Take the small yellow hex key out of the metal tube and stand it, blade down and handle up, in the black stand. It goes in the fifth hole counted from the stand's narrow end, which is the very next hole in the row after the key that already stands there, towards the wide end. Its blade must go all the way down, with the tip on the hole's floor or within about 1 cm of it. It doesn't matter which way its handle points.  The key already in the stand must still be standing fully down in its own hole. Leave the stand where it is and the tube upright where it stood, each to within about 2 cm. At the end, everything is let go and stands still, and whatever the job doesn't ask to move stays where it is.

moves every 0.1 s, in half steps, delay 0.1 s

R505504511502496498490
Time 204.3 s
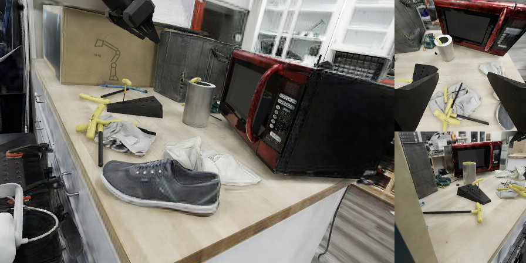C521 R471509409564564542555500416087

R511506520505494497490
R514508526505492495500
R514506526505490495500
R514510526505490495500
R512510526505492495500
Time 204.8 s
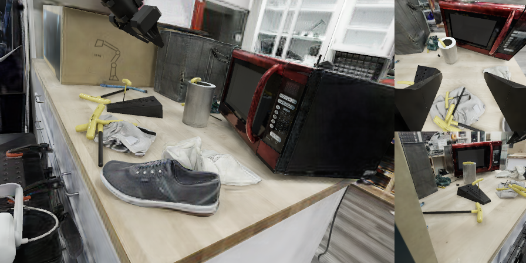C521 R473511414563562547559502419076

R511508522503494495500
R511506520503492495492
R513506524505492495492
R514510526505492497500
R514508526505490497500
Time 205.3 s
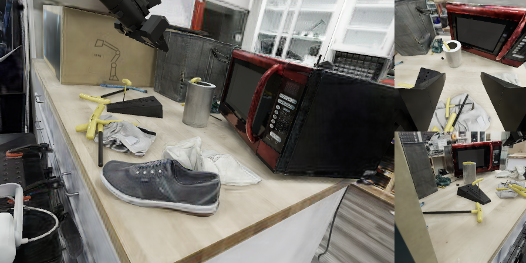C521 R477514420562557554565503424066

R512508526505490495500
R512508526505490495500
R511508522503492495500
R511506522503494495491
R513508524505492495491
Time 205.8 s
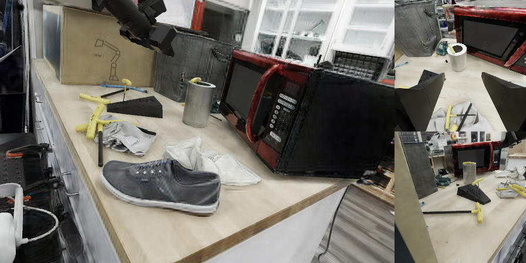C521 R479516426559553561570504429066

R514508526505492495500
R514508526505492495506
R512508526505492495500
R514508526505490495500
R511506522505492497500
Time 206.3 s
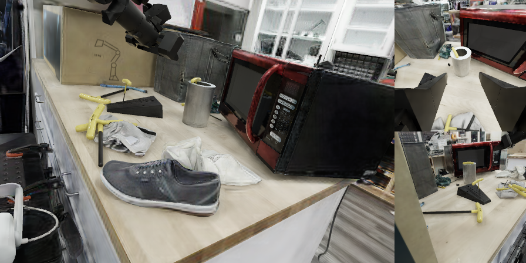C521 R483519433557548567575504434057

R511506522505492495492
R511508524505492495492
R513508524505492495500
R514508526505492495500
R514508526505492495500
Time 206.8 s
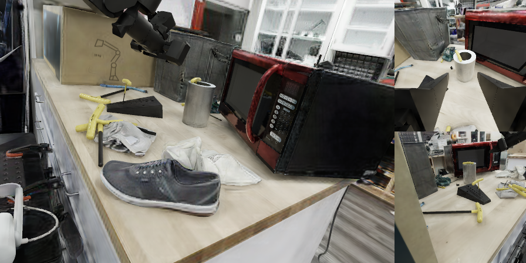C521 R486522438553543573580504440049

R514506526505492495500
R511504522505492495500
R513504522505494495495
R515506523505494495495
R517508523505494495500
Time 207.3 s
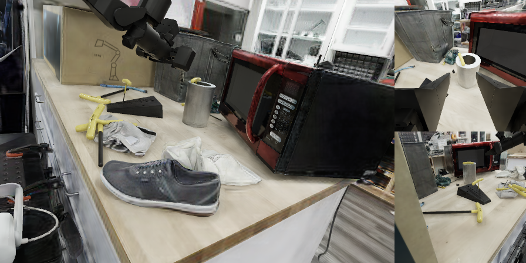C521 R489524444550538577583504444046

R517506523505494495500
R517506523505496497500
R517506523505496497500
R513508522505496497500
R511502514
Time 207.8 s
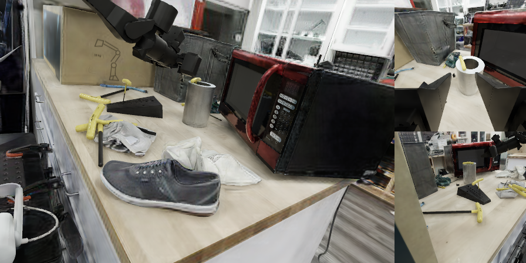C521 R493527450548533581586503449042

R511500512503498497500
R511504512
R513506512503498497500
R511504512
R510502510
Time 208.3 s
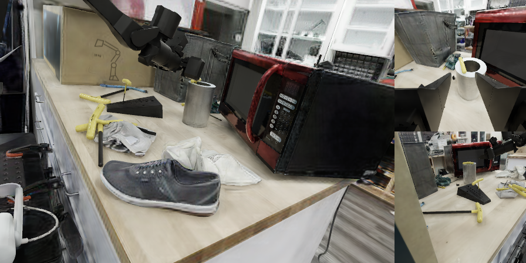C521 R495529453547531583587503450042

R510502508502500498500
R510502508
R508502508503500497500
R506500507
R506502507
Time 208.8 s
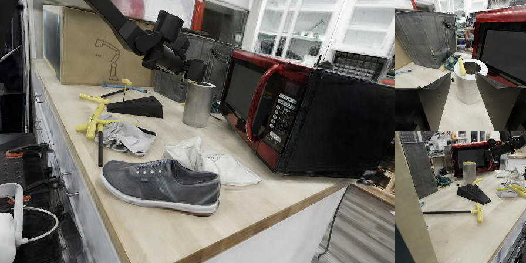C521 R497530455547529584587502451042

R506502507
R508498507503500497500
R508498507
R508500507
R508500507
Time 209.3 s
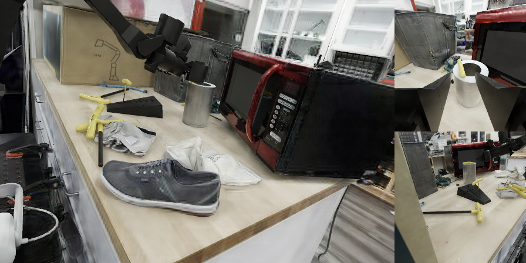C521 R499531457547527584587502451042

R508502507502500498500
R508500507
R505502505
R505498503
hold
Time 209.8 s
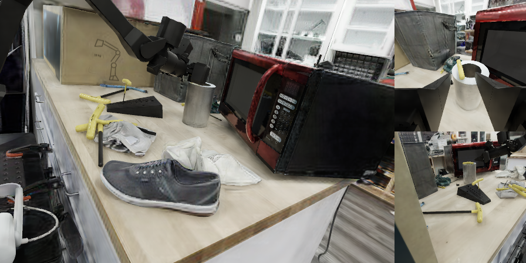C521 R500532458547526584587502451042

hold
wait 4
R504506509502498500500
R510512518
R511514522
R506510519
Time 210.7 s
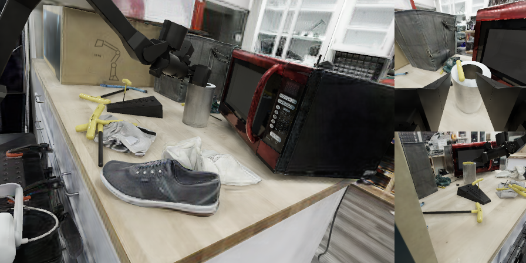C521 R502533460546525585588502452042

R508510519
R509512523
R511514524500498500500
R508512519
R502502510500498500495
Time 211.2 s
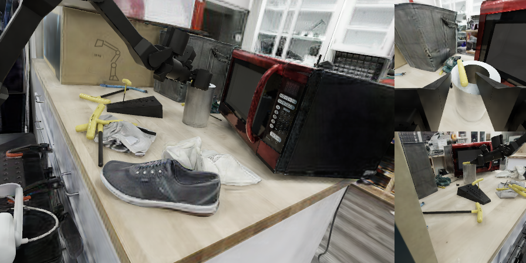C521 R504537466546525585588502452042

R495500505500500500495
R497500503500500500490
R498500500500500500490
R500498498500500500490
R500498500500500500490
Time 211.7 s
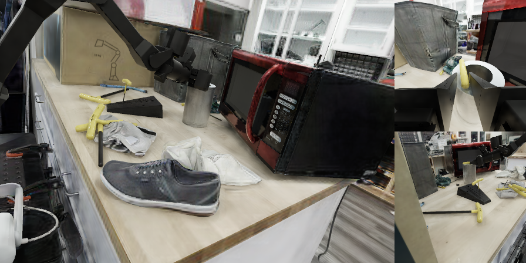C521 R503537467545525585588502453023

R500500500500500500490
R500498500500500500494
R500502500500500500494
R500498500500500500495
R500500500500500500495
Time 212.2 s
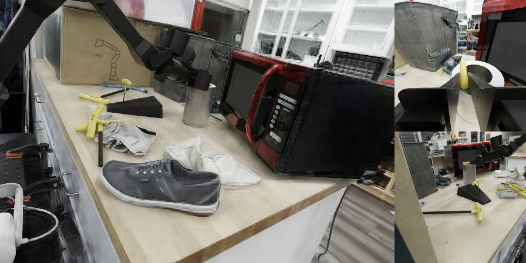C521 R503537467545525585588502453010

R500500500500500500495
R500500500500500500495
R500490500500500500505
R500476500
R500478500
R500474500
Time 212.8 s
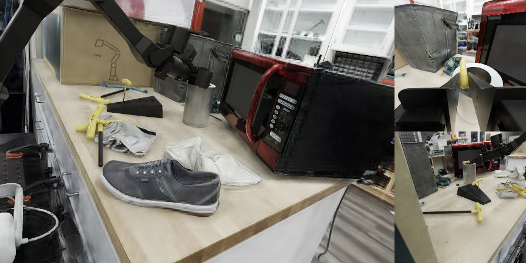C521 R503535467545525585588502453010

R500472500
R500468500
R500466500
R500468500
R500468500
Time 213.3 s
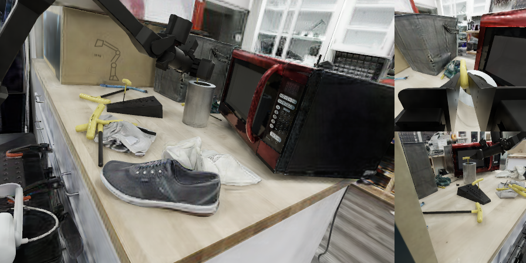C521 R504528467545526585588502453010

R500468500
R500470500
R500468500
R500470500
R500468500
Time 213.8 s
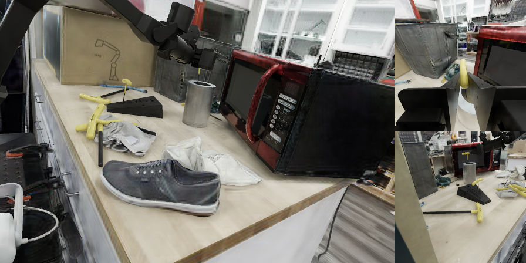C521 R504520467545525585588502453007

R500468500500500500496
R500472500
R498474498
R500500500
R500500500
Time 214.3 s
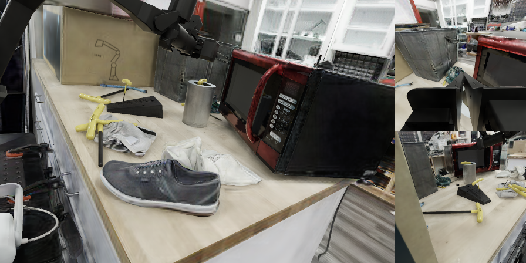C521 R504514467545525585588502453000

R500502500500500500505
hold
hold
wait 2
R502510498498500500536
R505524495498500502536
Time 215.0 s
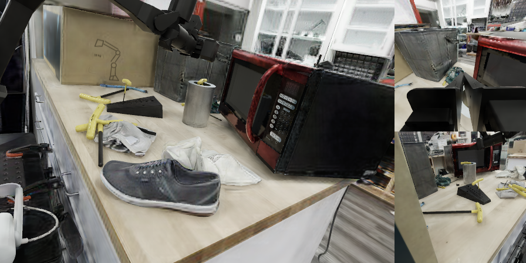C521 R504514467545525585588502453005

R505532495498500502526
R507532494
R505528495496500501500
R505526495
R505522495
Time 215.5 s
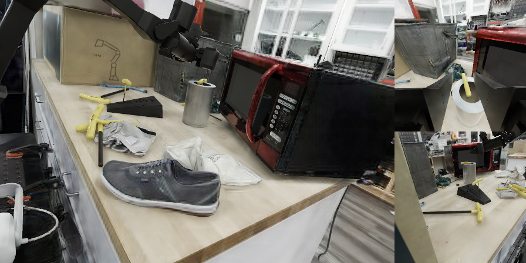C521 R505521466545527585588503452037

R503522497
R503520495498500502500
R502516498
R503516497
R503518497
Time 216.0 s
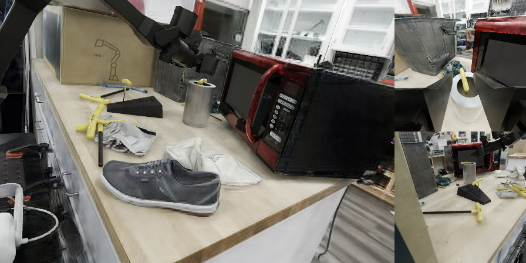C521 R506525464545528584588503452036

R502514498
R500512498498498500500
R502510498
R502512498
R502510498
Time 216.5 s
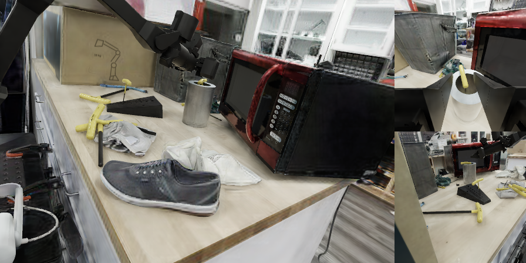C521 R506528464545529585588503453036

R502512498
R503510497498500502500
R503512497
R504508499
R500510500
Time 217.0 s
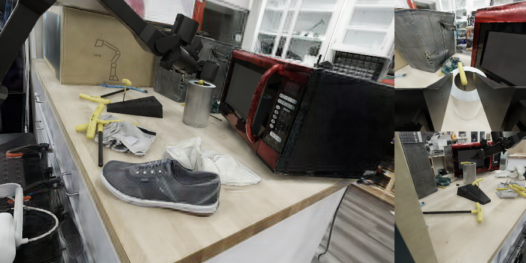C521 R507530463544530584588503453036

R500512498
R502510498
R502504500
hold
hold
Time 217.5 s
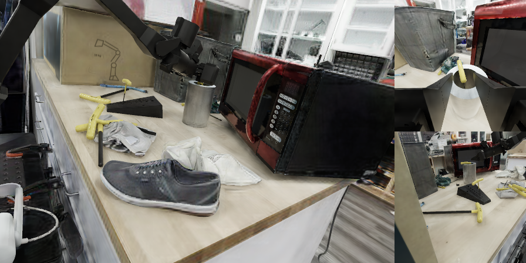C521 R507532463544530584588503453036

hold
R501504506
R504508509
R505512511
R504510509
R506510509498502500495
R504510507498500500495
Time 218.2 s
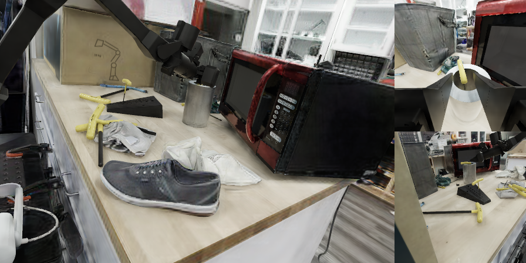C521 R508534465544530585588503453036

R504508507
R502510508
R503508505
R504506507
R503504503
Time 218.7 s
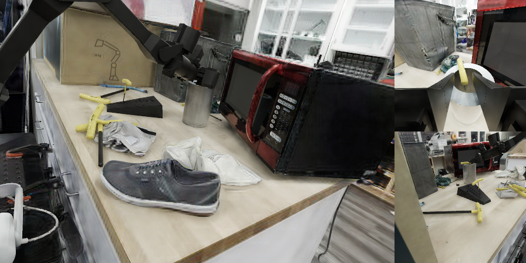C521 R508536467544531584588503453032

R503506503500502500495
R503506505500502500495
R504506507
R504504507
R504504507
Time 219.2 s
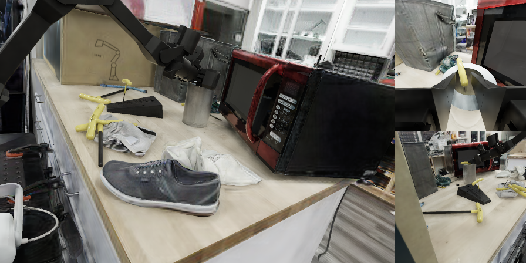C521 R509537468545531584588502452026

R504506507
R501506506
R501504504
R500504502
hold
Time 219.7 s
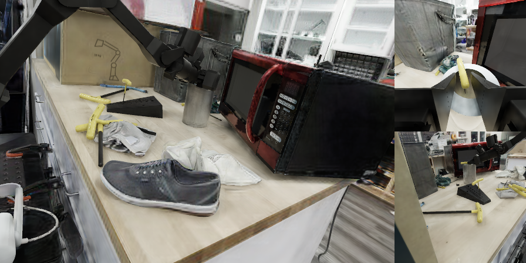C521 R510538469545531584588502453026

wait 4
R500502500
R500506500
R500506500500500500494
R500504500500500500494
R500504498500500500488
R498504500500498500490
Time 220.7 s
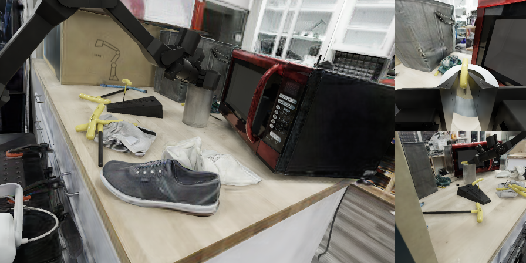C521 R510538469545530584588502452016

R500504500500498500492
R500504500498500502494
R500502500498500500494
R498504500500500500495
R498502500500500500504
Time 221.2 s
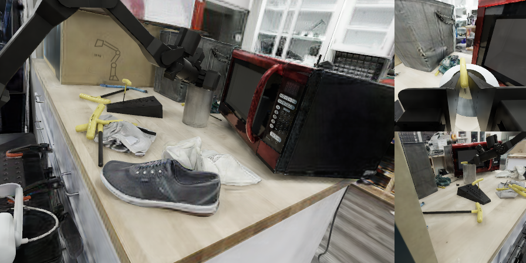C521 R510538469545530584588502452010

R500504500
hold
hold
hold
hold
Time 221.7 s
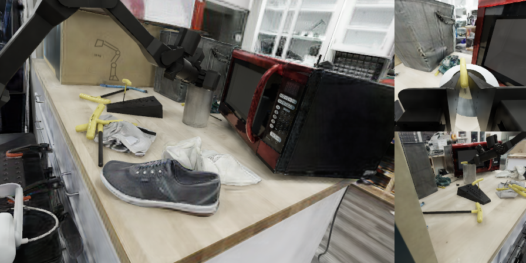C521 R510538469545530584588502452010

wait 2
R498488500
R498478498
R498478498
R502474498
R502464498
R501454496
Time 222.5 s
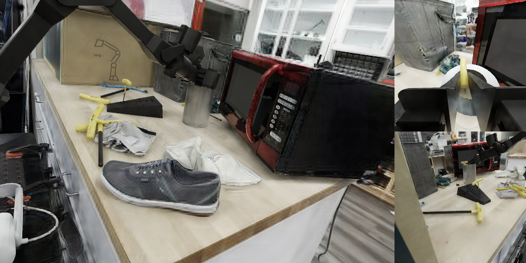C521 R509536469544532584588503452010

R500454498
R500458498
R502470498
R502470498
R501464496
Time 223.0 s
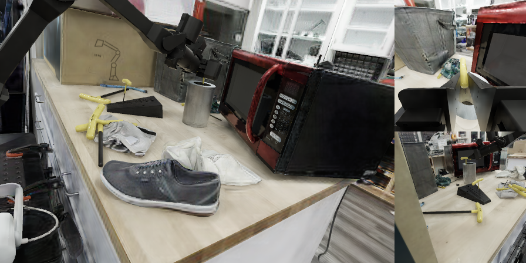C521 R509529469544532584588503452010

R501458496
R499454496
R501458496
R501458496
R502462498
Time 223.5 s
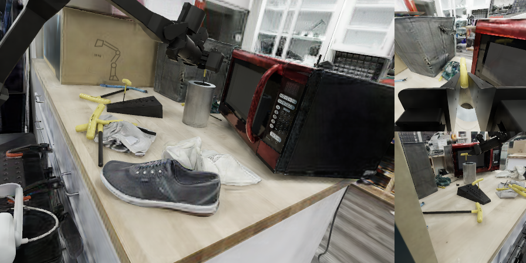C521 R509522468544532584588503452010

R499460496
R495458495
R495454495
R493458497
R495458495
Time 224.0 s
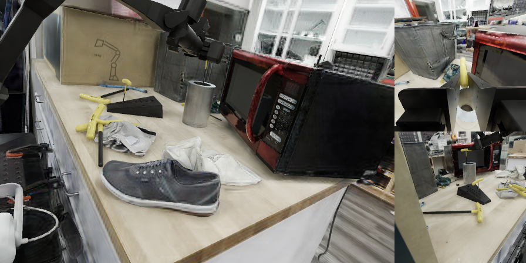C521 R509516468544532584588503452010

R495458495
R495464497
R489474496
R482482494
R480486492
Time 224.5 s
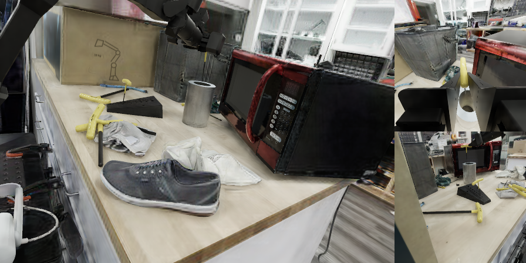C521 R506510468544532584588503453010

R484486493
R487486495
R487486495
R487486497
R491486496
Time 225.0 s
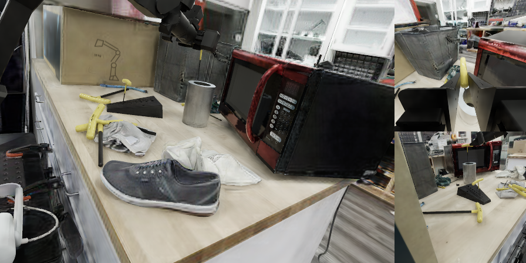C521 R502509467544532584588503453010

R490488494
R490488494
R493488495
R493486495
R493488495
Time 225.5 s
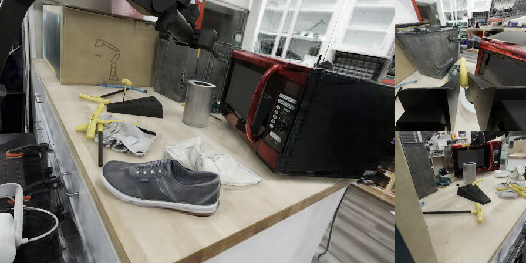C521 R500509466544532584588503453010

R491488496
R491486496
R491486496
R491486496
R491488496
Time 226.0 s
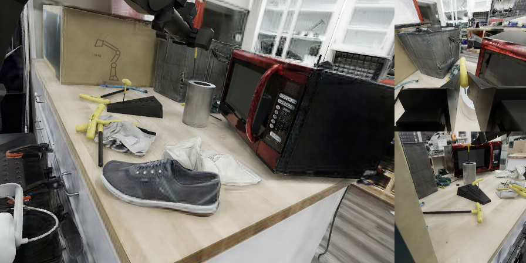C521 R498508466544532584588503453010

R491486496
R495488497
R498488498
R502488498
R500490498
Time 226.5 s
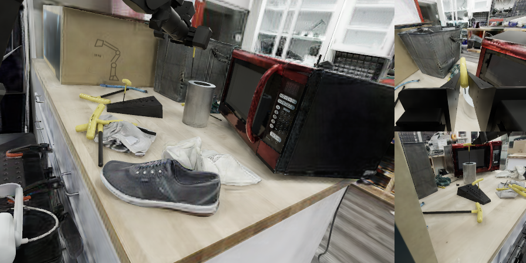C521 R496508465544532584588502453010

R500488498
R502490498
R502496500
hold
hold
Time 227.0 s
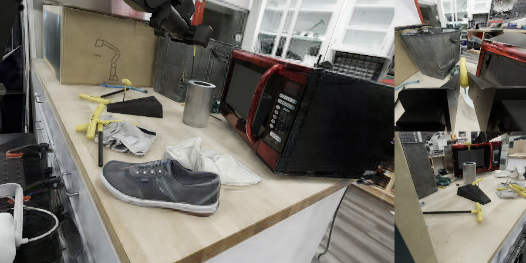C521 R496506465544531584588502453010

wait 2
R488504501500496502500
R476504503
R470504504500494500500
R468504505500494500500
R470506504498494502500
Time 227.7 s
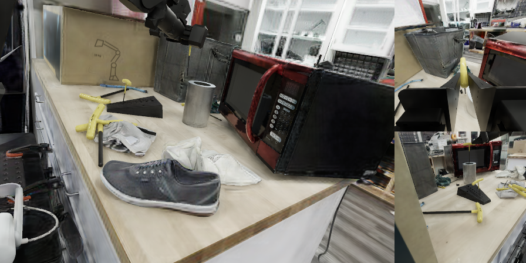C521 R493507466542531585589503455010

R470504504498494502500
R470504504500492500500
R480502502
R480506502500496500500
R474504504500496500500
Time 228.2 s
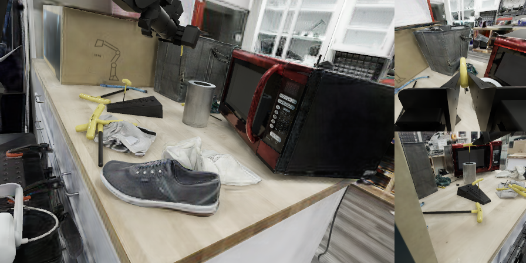C521 R486508467537532587591504459010

R470506504498494502500
R470506504498494502500
R470504503500494500500
R470508503500494500500
R470506504500494502500
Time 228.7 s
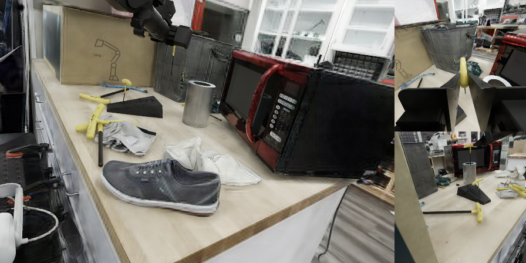C521 R478510467533533589593505464010

R480504504
R480504502500496500500
R474504504500494500500
R470508504500492502500
R470506504500494502500
